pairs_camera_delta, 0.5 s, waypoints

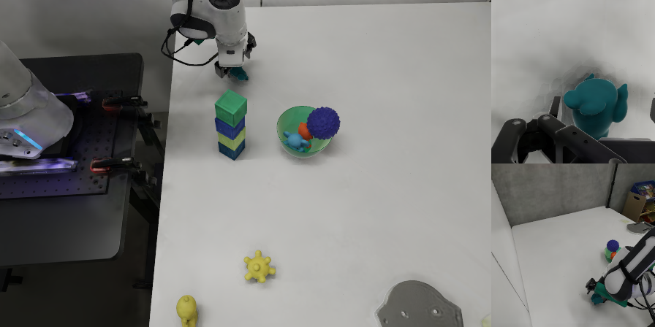R -26 -314 1017, 6 15 99, 71 -70 6, 88. Camera 789, 0 -46 -89

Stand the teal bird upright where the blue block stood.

position x=+2 y=+6 z=+0 rotation rx=+20.7 ry=-19.4 rz=+3.2
